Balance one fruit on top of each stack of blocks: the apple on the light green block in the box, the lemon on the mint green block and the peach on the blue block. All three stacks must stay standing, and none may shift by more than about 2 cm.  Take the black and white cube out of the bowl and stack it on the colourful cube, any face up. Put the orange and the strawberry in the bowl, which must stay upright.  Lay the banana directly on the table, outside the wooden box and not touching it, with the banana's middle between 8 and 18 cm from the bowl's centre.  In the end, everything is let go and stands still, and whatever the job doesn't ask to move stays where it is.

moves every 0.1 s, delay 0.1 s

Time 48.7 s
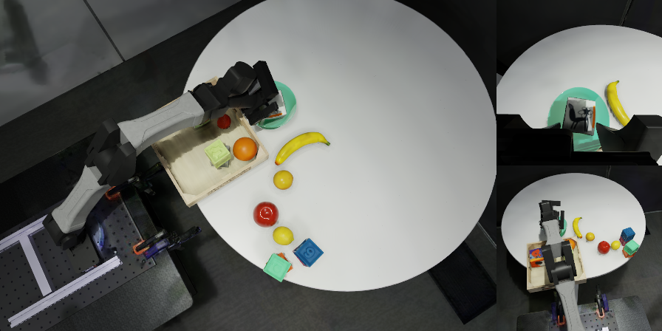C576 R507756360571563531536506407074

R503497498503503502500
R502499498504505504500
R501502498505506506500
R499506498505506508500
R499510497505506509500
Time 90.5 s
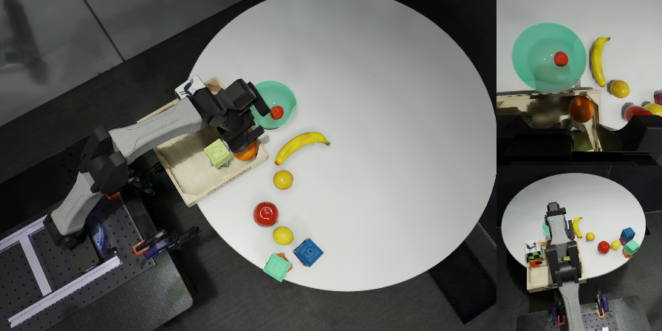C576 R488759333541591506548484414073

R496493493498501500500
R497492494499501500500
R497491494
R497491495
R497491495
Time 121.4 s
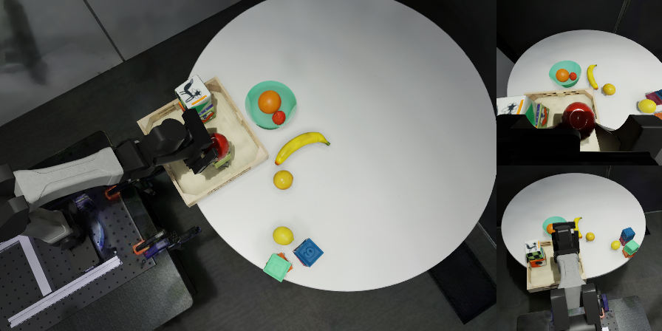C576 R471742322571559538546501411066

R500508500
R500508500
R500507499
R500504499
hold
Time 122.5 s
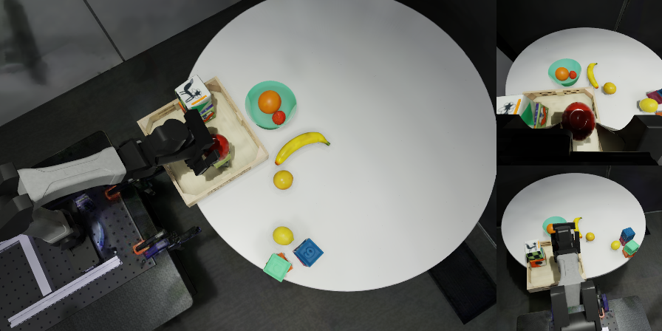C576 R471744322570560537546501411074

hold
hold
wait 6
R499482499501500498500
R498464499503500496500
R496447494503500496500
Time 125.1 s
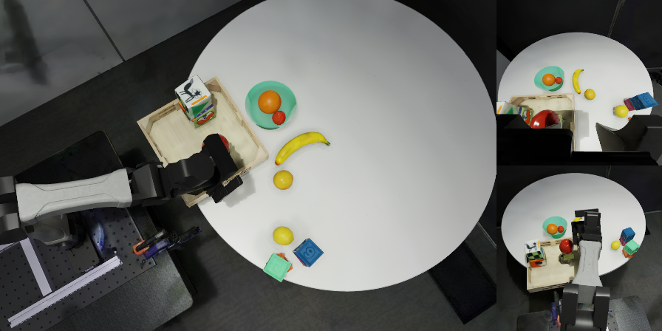C576 R485733303568562539549501413073

R523526496502496495500
R528530495503496495500
R521526495502497496500
R521527496502497497500
R523525498502497496500
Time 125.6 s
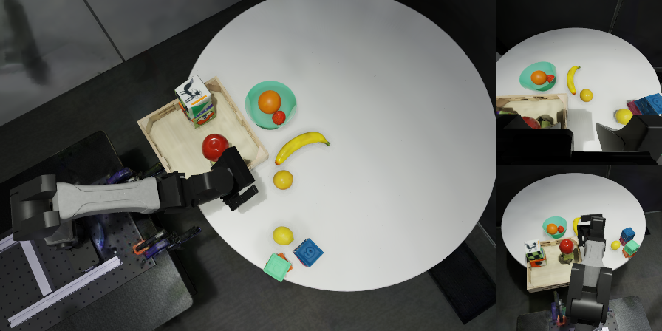C576 R493746301568561540550501413073

R528529498502497495500
R525521497502498495500
R528515498502498494500
R530508501503498492500
R532506502503498492500
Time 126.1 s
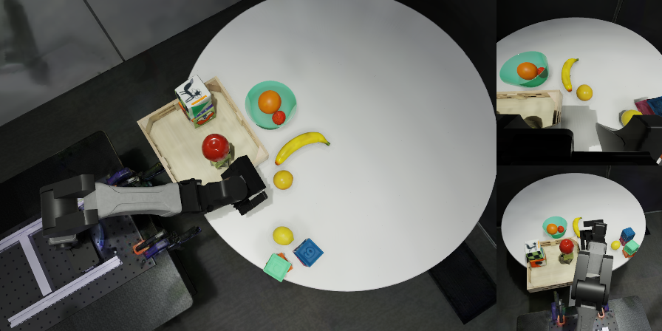C576 R499760300566563540551502414073

R526508501503498493500
R519506499502498495500
R517503500502498495500
R516500502502498495500
R516499502502498495500
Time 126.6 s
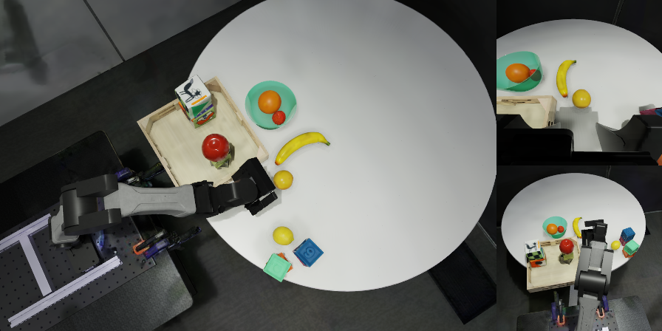C576 R506766301568561542552501414073

R514500502502498496500
R512501503502498497500
R511501503502498497500
R511501503502498497500
R510500503502498497500
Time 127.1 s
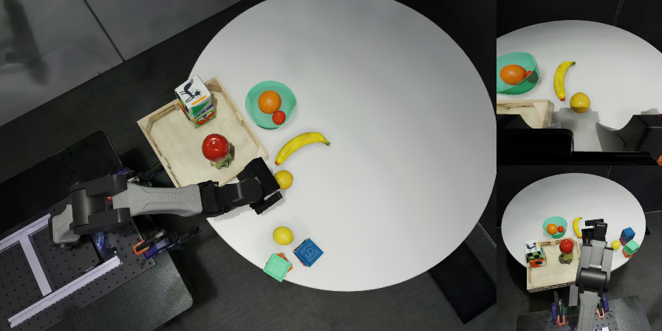C576 R509768301568560542552501414073

R508498502502499497500
R506496501502499497500
R505495501502499497500
R505495500502499497500
R505496500502499497500
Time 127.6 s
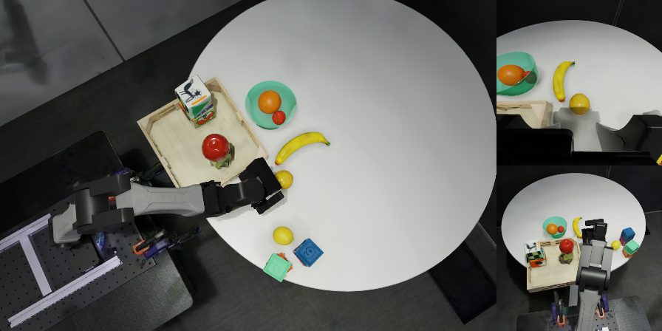C576 R510769302569559542552501415073

R504496501501499498500
R503498500
hold
hold
hold
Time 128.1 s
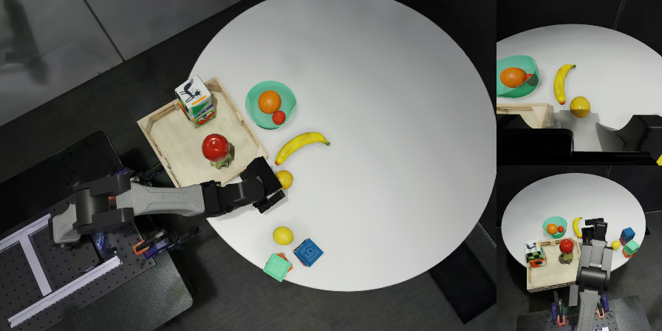C576 R511768303569557544553501415073

hold
hold
hold
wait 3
R505506503
R511512506
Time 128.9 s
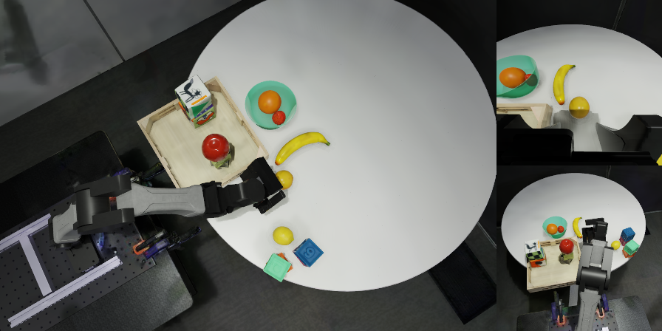C576 R512768302569557544553500415073

R516516509
R514517510
R512514509
R507508507
R506506508
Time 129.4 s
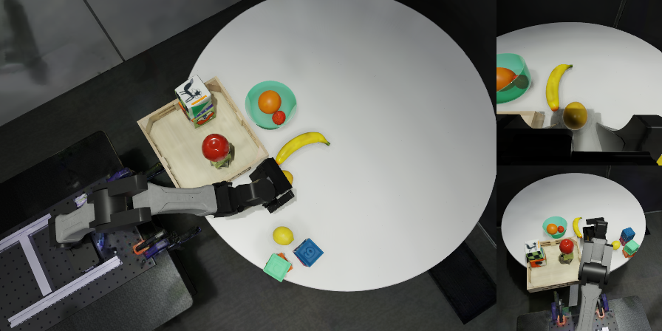C576 R518773303569557544553500415073

R504506509
R504507510
R503509509
R502509508
R503508508
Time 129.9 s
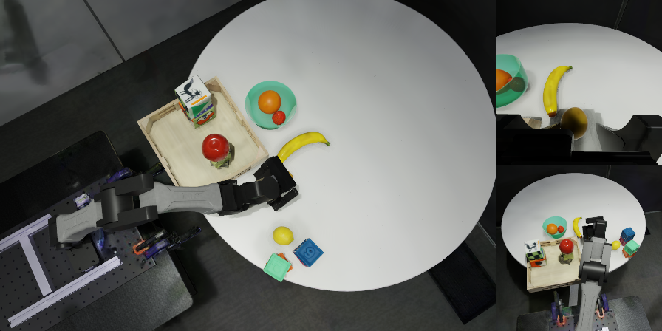C576 R521775305570556544554500416073

R502508508
R500506506
R496506505
R495506504
R495505504
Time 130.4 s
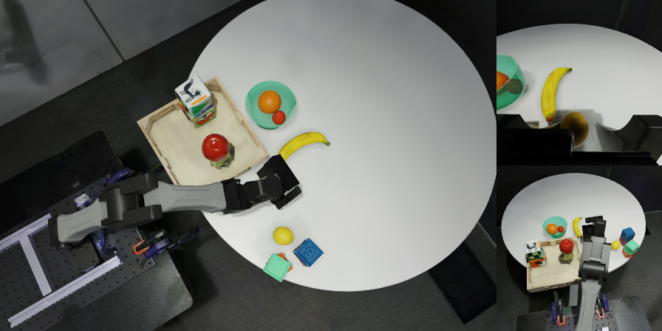C576 R524776306570556545554499416073

R495505504
R494505504
R495505504
R496504502
R497503500
R499502498
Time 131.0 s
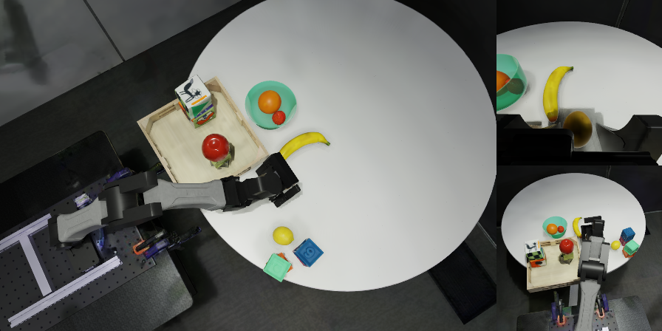C576 R522777308569557544553500415073

R499501498
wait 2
R500501499500500500495
R500501499500500500495
R500500499500500500490
R500501499500500500490
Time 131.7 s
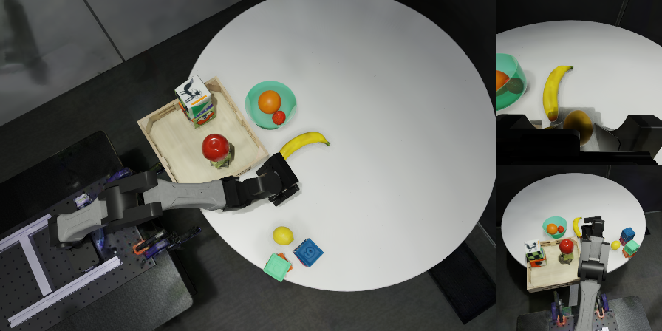C576 R522777308569558544553501415065

R500501499500500500490
R500501500500500500490
R500501500500500500495
R500501500500500500490
R500501500500500500490
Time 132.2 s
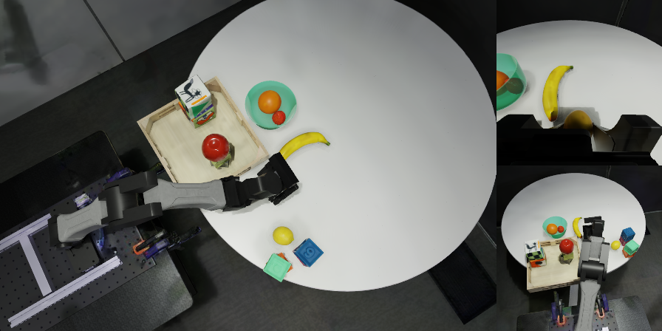C576 R522777308569558543553500415054

R500501500500500500495
R500501500500500500490
R500501500500500500495
R500500500500500500495
R500500500500500500495
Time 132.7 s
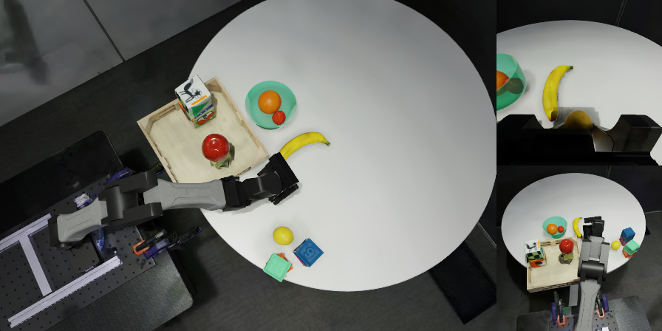C576 R522777308569558543553500415052

R500501500500500500505
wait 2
R503485501501500497500
R506470502501500494500
R508457496502501493500
R510444490502502492500
R512430479502504492500
R513420468502505492500
R512431473502504492500
R511436467501505494500
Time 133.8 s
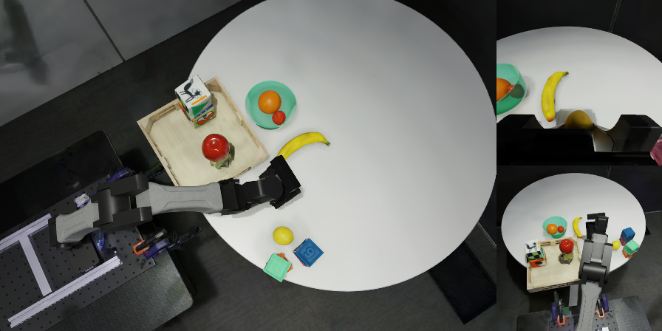C576 R524767302572556541549500413052

R509441464501505497500
R509440455500506499500
R511433449500507498500
R509439462500505496500
R507447466500504497500
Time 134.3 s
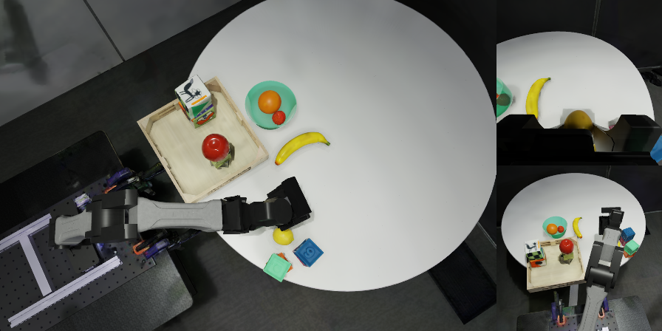C576 R529756284576557532539500408052

R505457470500503498500
R506463471500502499500
R508467467500503499500
R509474463500504500500
R507484465500503501500
